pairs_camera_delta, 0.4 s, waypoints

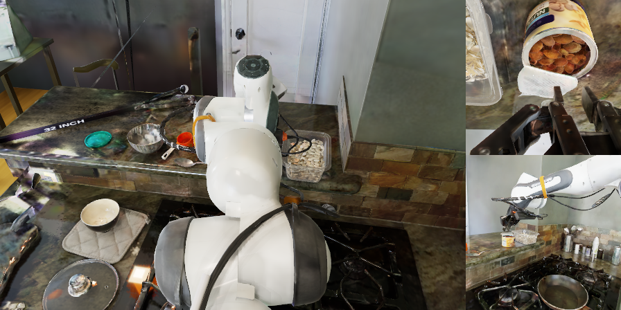R 65 -68 1069, 7 34 94, -99 -6 10, 26. Camera 882, 0 -79 -61

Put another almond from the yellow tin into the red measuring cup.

position x=+10 y=+15 z=-20 rotation rx=-2.4 ry=-2.3 rz=-0.3 grip=-1
